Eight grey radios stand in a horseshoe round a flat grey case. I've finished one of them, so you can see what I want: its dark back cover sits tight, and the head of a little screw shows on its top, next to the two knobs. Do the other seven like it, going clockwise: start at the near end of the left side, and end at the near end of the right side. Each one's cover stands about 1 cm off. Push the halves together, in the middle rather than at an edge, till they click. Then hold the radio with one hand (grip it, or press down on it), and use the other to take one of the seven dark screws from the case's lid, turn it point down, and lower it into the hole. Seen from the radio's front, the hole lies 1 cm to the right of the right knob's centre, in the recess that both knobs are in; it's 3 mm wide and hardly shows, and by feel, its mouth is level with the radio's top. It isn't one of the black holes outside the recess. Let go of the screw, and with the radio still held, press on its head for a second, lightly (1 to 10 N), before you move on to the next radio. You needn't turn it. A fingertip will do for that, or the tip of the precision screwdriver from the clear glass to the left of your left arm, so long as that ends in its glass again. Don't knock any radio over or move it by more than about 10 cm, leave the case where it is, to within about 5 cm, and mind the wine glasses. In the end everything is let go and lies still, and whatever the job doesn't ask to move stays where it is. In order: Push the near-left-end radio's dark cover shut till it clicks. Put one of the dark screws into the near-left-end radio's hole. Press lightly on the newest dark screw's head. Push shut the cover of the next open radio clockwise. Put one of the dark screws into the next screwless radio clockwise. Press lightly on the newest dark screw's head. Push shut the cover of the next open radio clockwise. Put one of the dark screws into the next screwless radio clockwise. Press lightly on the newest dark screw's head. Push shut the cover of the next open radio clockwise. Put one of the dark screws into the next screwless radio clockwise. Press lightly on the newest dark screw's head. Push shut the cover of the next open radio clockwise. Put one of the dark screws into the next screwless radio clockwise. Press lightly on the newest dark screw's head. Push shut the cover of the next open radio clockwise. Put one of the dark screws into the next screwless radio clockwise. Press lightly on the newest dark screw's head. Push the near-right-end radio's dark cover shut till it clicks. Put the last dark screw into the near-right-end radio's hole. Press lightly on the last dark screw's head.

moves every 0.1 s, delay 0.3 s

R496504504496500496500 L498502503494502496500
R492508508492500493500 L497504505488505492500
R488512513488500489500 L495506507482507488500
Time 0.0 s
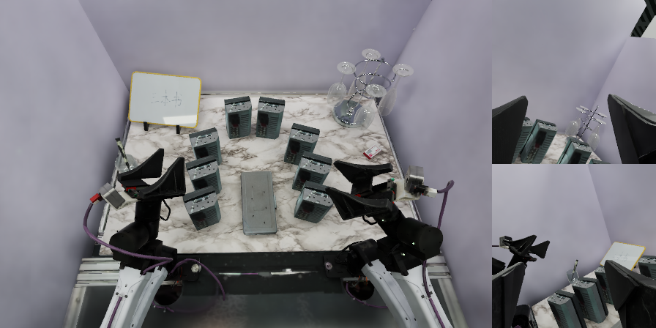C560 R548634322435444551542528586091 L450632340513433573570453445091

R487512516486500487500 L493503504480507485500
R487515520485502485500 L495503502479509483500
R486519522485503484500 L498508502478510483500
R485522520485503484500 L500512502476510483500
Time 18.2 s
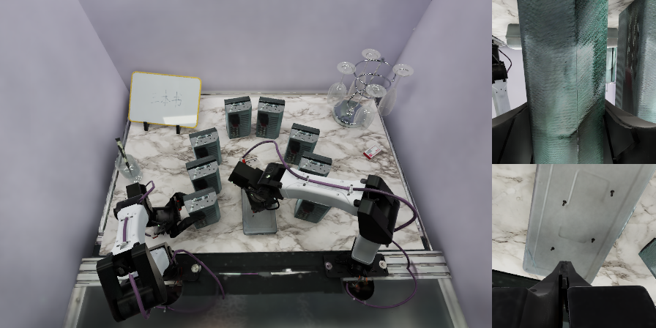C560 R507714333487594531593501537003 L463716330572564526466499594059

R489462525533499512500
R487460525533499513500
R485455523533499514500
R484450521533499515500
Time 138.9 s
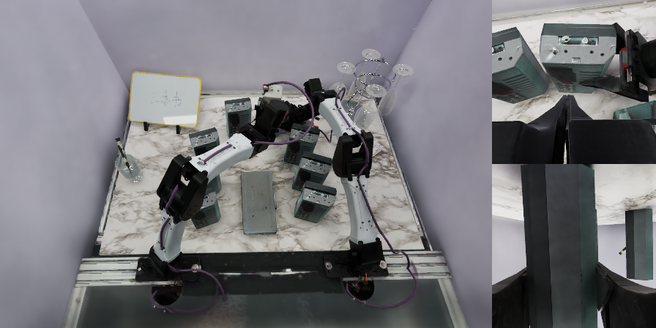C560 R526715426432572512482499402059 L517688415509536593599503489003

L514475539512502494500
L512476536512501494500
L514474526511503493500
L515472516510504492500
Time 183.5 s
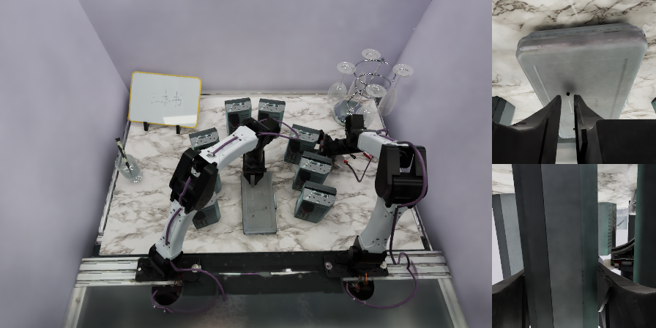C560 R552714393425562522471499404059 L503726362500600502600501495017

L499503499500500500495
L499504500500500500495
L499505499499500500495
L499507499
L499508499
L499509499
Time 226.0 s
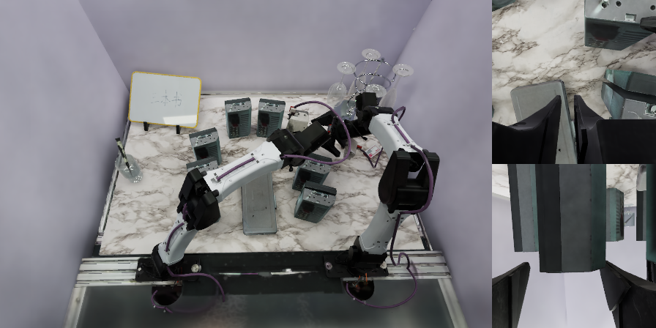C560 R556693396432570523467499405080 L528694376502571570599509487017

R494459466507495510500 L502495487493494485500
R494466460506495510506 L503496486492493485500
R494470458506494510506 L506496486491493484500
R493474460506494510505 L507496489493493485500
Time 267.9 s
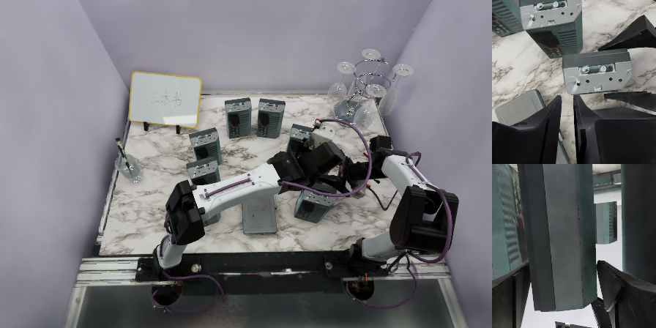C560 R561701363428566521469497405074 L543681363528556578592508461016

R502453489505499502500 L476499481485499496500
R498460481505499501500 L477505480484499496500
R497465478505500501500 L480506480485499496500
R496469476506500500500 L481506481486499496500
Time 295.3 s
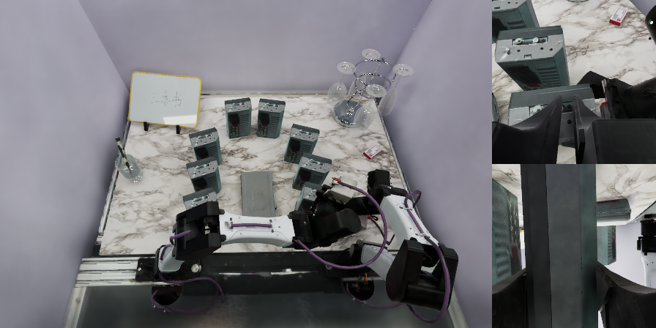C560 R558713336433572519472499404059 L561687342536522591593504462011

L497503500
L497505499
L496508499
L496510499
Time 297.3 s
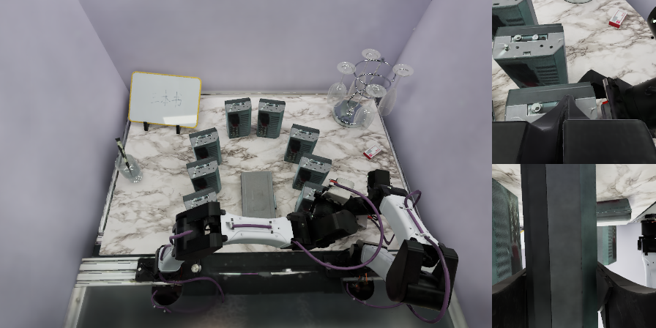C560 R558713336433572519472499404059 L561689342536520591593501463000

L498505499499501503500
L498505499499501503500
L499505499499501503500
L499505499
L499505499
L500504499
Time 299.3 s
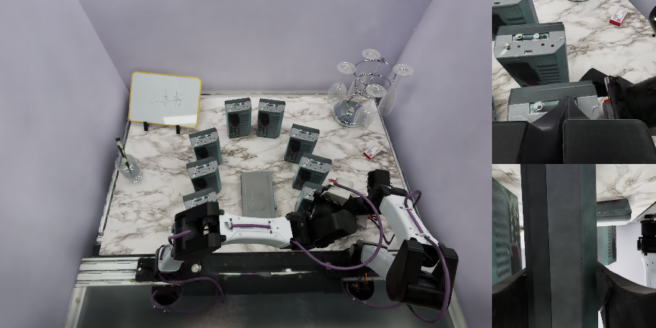C560 R558713336433572519472499404059 L560689342536521591593502463000

L500502500
L500503500
L500503500
L500502500
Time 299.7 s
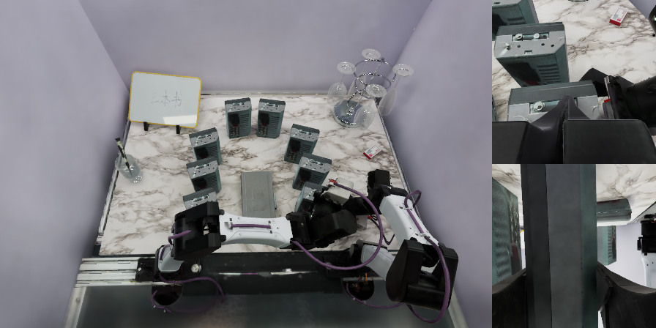C560 R558713336433572519472500404059 L560689342536521591593502463000

L500502500
L500502500
L500502500
L500502500
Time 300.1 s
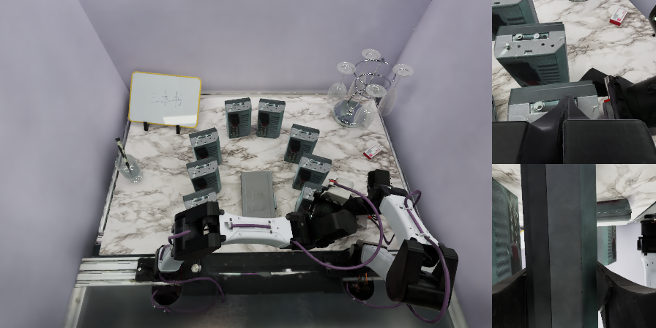C560 R558713336433572519472500404059 L560689342536521591593502463000

R500501500500500500522 L500489500
R500501500500500500522 L500476500
R500499499500500500519 L500462500
R499498496 L501449501
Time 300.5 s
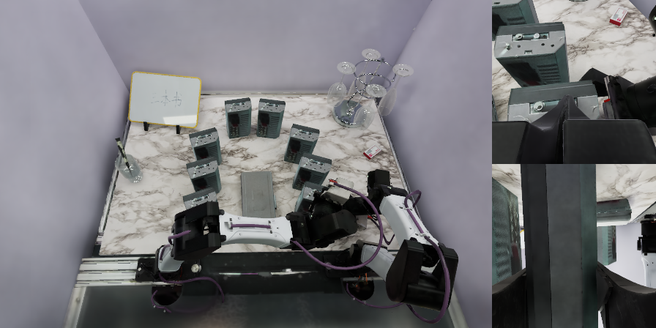C560 R558713336433572519472500404060 L560689342536521591593502462000

R499498495497500501500 L504443502501499492500
R499490495497500501500 L500432502502499486500
R499483495496500501500 L493427501503498483500
R499470496497500501500 L482425499504498481500
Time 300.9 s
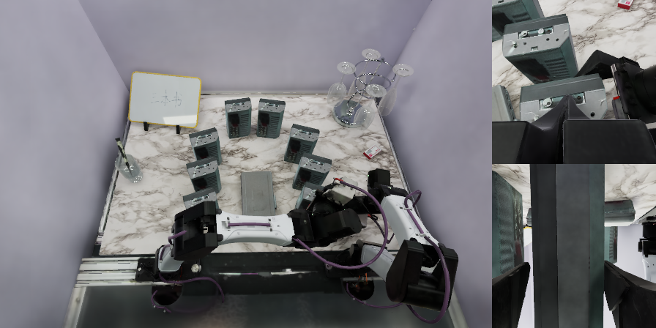C560 R558712337433572521472503404080 L558688341534529589591514460000

R499475495496500501500 L486423500504498478500
R499485493495500501500 L492427502504498476500
R498483490494500501500 L488431502504497477500
R498471492494501501500 L480440501504498479540
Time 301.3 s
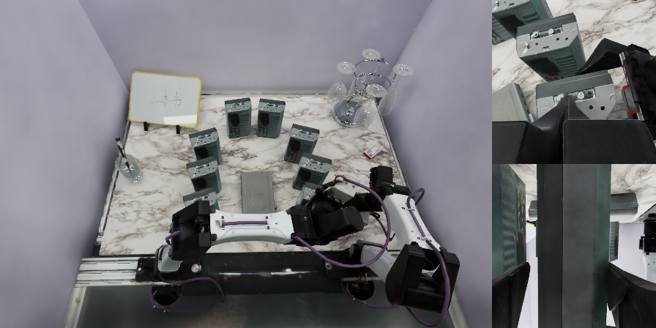C560 R559707338434571523472505404080 L554684341533532589589519460000

R499456494496501501500 L469441499504497480540
R499462493495500501500 L473439500504497478540
R498463490493500502500 L476435500504497476540
R497463488491500502500 L477440500504497476539
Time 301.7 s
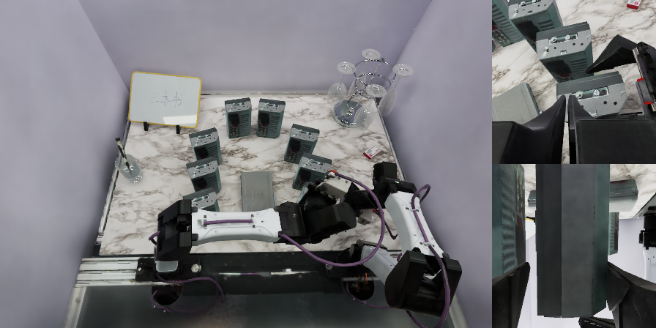C560 R559701338434571523472505404080 L548678340534531589590518460022

R498463489492501502500 L477449500504497478525
R503465486496501501500 L475451498504498478500
R507473480497501500500 L475450496504498477500
R507482481497501500500 L482451497504498477500
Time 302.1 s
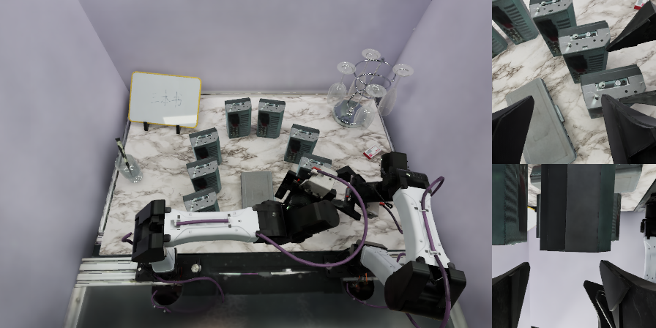C560 R559688339434571524472507404080 L538673339534530589590516460078

R507485478500499499500 L486450496504499477500
R507488477501498498500 L490453496504499477500
R506490480501499499500 L493458496504499479500
R502494485499497500500 L500461498503498480500
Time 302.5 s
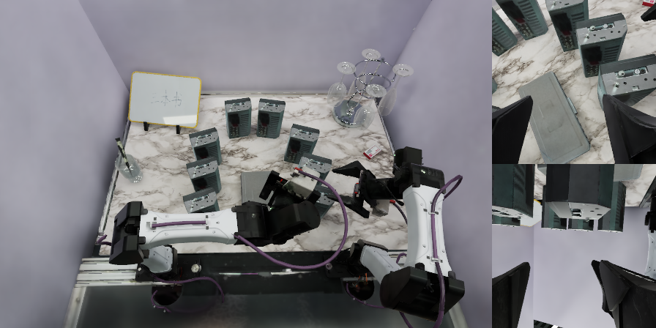C560 R562680337436572528469509405080 L529671338535530589590515460080

R498499490495496502500 L506463501503497481500
R497501494493496503500 L509467503503497482500
R498502497492498504500 L511468504503497482500
R498502498492498504500 L512469504503497482500
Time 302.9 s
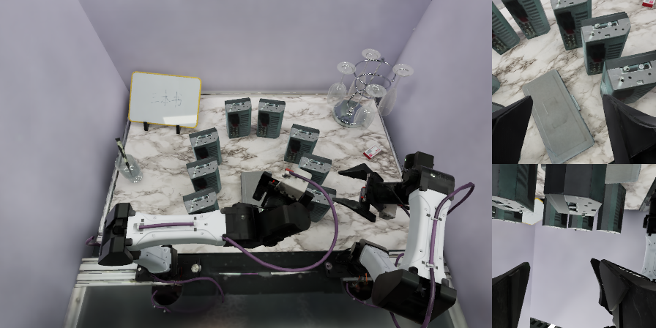C560 R564677334438572531469514406080 L525670337536529589590514459080

R498501498493498503500 L513471505503497482500
R498501497493498503500 L513471505503497482500
R497500497493498503500 L513471505504496482500
R497500496494498503500 L513470505504497482500
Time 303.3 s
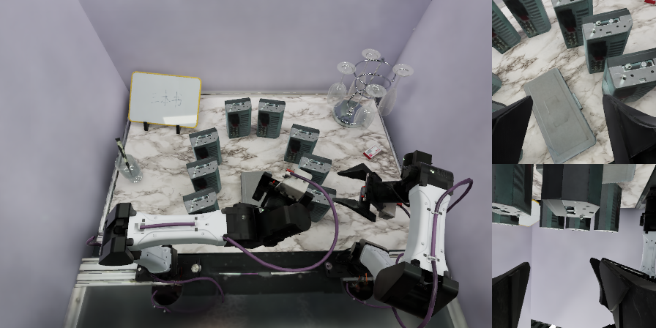C560 R565679335436572527470509405080 L525671337535530589590515459080

R497499496494498503500 L513470505504497482500
R497498495495499502500 L511468506504496481500
R497498495495499502500 L512467505504497481500
R497497494496499502500 L512467505504497481500
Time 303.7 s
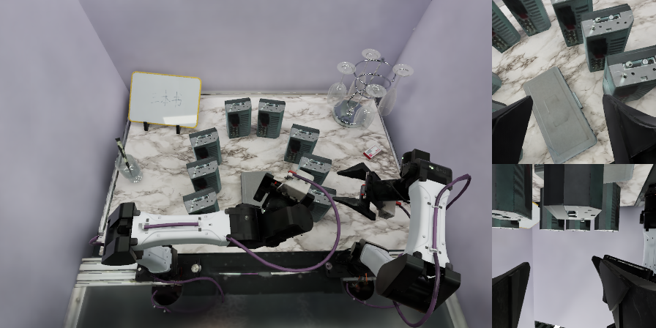C560 R565680336435572524470505405080 L525673337535531589590517459080

R497497494496499502500 L512467505504497481500
R497498495496499502500 L512467505504497481500
R497498496497499501500 L512466505504497481500
R498499497 L511467505504497481500
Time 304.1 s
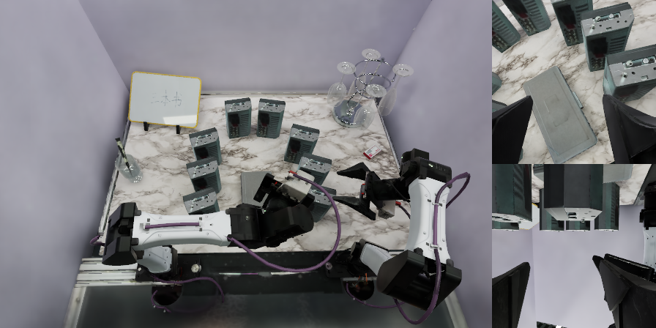C560 R565680336434572523470503405080 L526673337535531589590517459080

L511468504503497482500
L510470503503497483500
L508473502502498485500
L508476502502499487500
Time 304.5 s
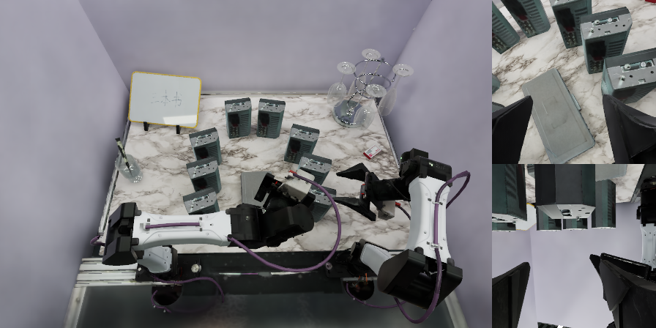C560 R564680335433572520471500404080 L526672337535529589590515460080

L507480501501500489500
L506487500500500492500
L504495500500500496500
L503502500
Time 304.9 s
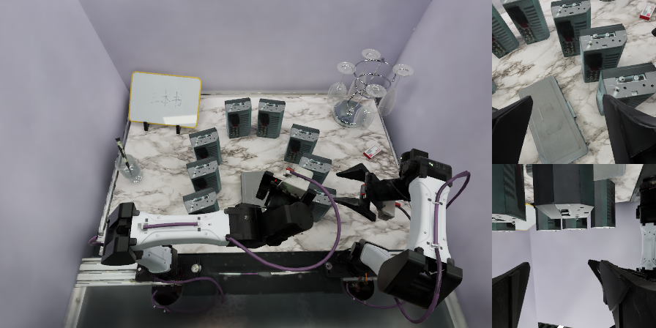C560 R564679335433572520471500404080 L527667338535524590592508462080

L501505500
L501506499
L500506499
L500506499
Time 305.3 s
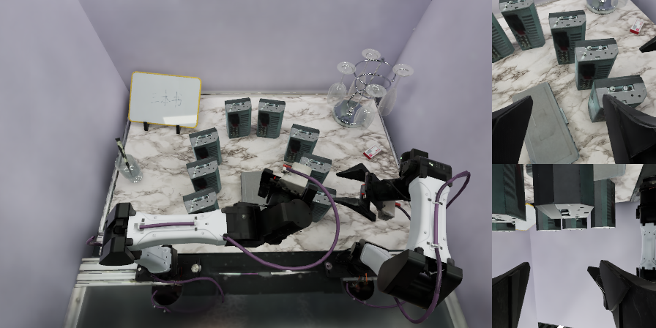C560 R564679335433572520471500404080 L528663338536521591593503462080

L500506500
L500506500
L500506500
L500506500
L500506500
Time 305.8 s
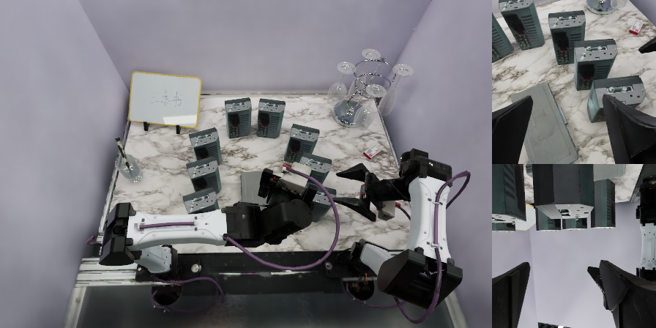C560 R564680335433572520471500404080 L528663338536521591593502463080

L500505500
L500505499
L499504500
L499503500
L499502500
L499502499
L500502499
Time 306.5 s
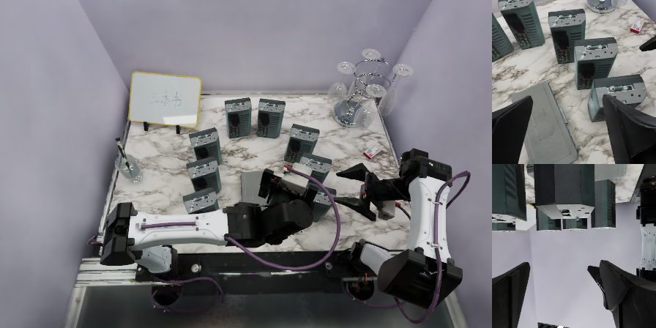C560 R564680335434572520471500404080 L528664338536521591593503463080

hold
hold
hold
hold
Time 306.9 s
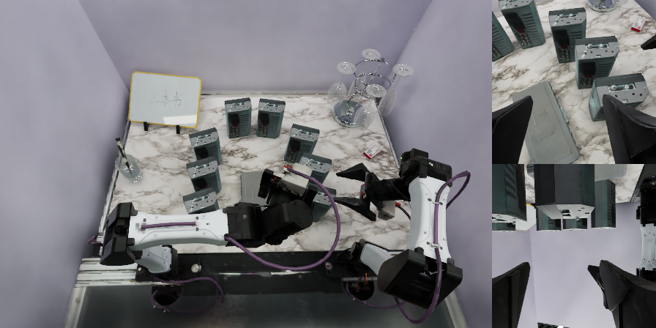C560 R564680335434572520471500404080 L528664338536522591593503463080

done
